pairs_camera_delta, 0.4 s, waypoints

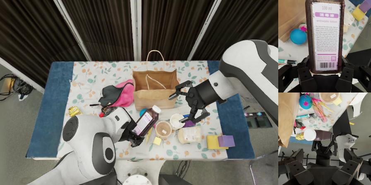R 137 63 581, -70 50 52, 35 86 -37, 85. L -9 176 684, 54 24 81, 57 60 -56, 57. Camera 874, -3 -38 -92

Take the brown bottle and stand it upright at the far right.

R: position x=-28 y=+15 z=+13 rotation rx=-0.1 ry=-0.1 rz=+0.2 | L: position x=+8 y=-14 z=-8 rotation rx=+13.3 ry=+6.4 rz=+8.2 grip=-40
